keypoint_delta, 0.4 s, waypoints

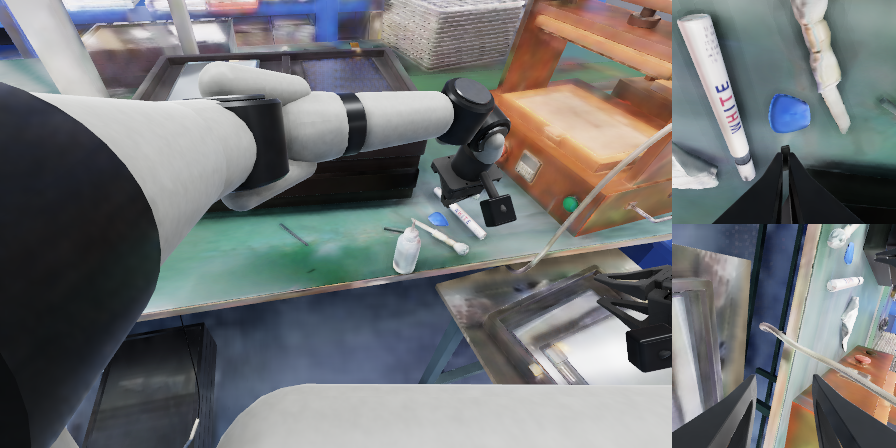R 388 404 262, -40 58 71, -29 -81 51, 35. L 209 411 463, -9 97 22, -94 -1 -35, 4. Base. Camera 466, 0 72 70, 100 0 0

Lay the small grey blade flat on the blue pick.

R500500500501504498498496502 L497526503504500500495500498 B500500500
